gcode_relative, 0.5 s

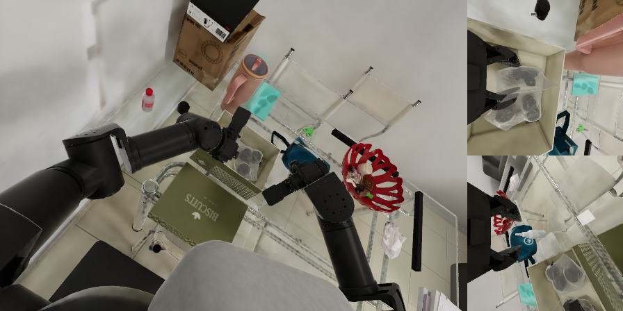R 614 -205 157, 50 -29 -82, 50 87 0, 67. L 615 63 35, 51 -7 -86, 4 -99 11, 53. Camera 100 100 853, 53 -8 -84, 45 -82 36

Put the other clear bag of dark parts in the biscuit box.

T1 G91 G1 X0.0 Y0.0 Z0.0 A0.0 B0.0 C0.0 S67.7
T2 G91 G1 X0.2 Y-0.6 Z0.3 A0.2 B0.2 C0.2 S68.3
